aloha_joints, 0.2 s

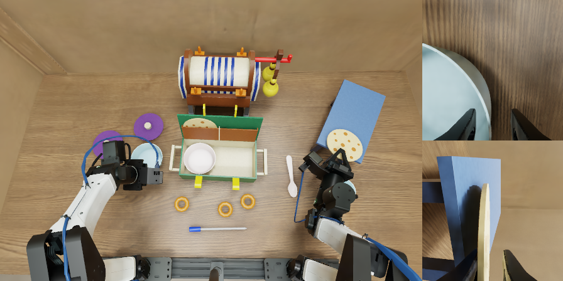R joints -18 90 14 68 10 -87, 352 -388 154, 88 -46 -13, 10 -9 99, 17. L joints 10 95 52 -35 11 99, 308 263 42, 20 -17 -96, -98 0 -21, 27. Camera 148 -5 869, 33 3 -94, 0 -100 -3
[0.170, 1.651, 0.902, -0.610, 0.196, 1.735, 0.30, -0.310, 1.574, 0.252, 1.190, 0.175, -1.523, 0.18]

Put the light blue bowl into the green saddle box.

[0.170, 1.652, 0.902, -0.610, 0.196, 1.735, 0.29, -0.325, 1.589, 0.237, 1.211, 0.172, -1.547, 0.14]
